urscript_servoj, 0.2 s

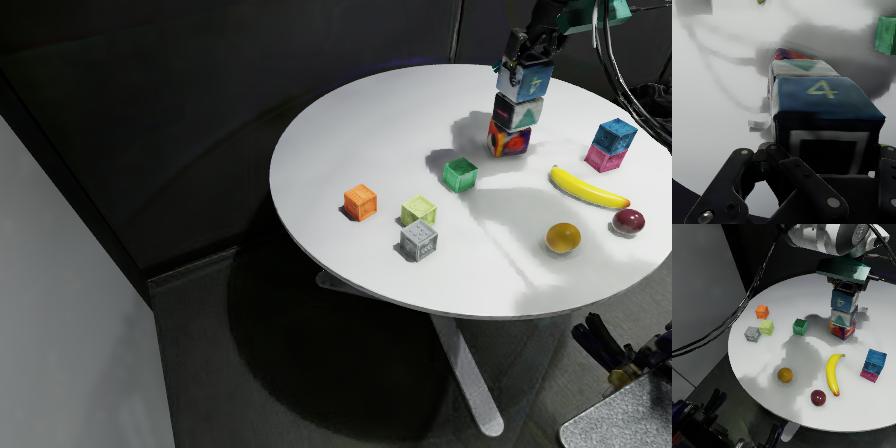R joints -20 52 7 -78 -3 141 -5, 769 -179 220, 21 2 -98, 12 99 4, 68. Camera 152 533 657, 65 -24 -72, -42 -90 -9
servoj([-0.3438, 0.9033, 0.1303, -1.3599, -0.0511, 2.4576, -0.0941])
rq_move(60)

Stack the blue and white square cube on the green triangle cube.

servoj([-0.3155, 0.9250, 0.0998, -1.3291, -0.0832, 2.4572, -0.0752])
rq_move(175)
